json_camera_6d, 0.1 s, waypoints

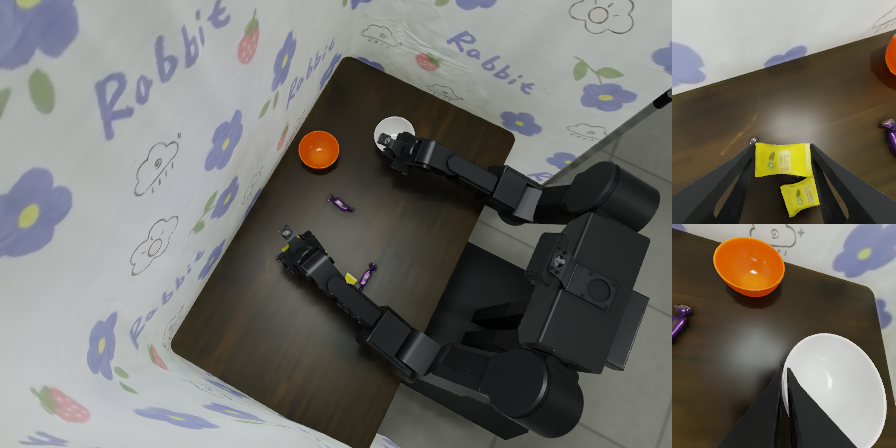R 143 -204 1296, -55 -18 82, 36 -93 3, 6. L -120 57 1247, -45 -27 85, 74 -64 19, 61. Camera 1291, 1 -25 -97
{"right": {"position": [0.143, -0.204, 1.296], "rotation": [-0.757, -0.311, -0.574, 0.359, -0.933, 0.031], "gripper": 0.006}, "left": {"position": [-0.120, 0.057, 1.247], "rotation": [-0.498, -0.716, -0.489, 0.742, -0.644, 0.188], "gripper": 0.061}}

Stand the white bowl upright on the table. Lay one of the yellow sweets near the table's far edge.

{"right": {"position": [0.143, -0.163, 1.279], "rotation": [-0.725, -0.316, -0.612, 0.368, -0.929, 0.043], "gripper": 0.000}, "left": {"position": [-0.144, -0.031, 1.290], "rotation": [-0.447, -0.769, -0.457, 0.810, -0.565, 0.158], "gripper": 0.020}}
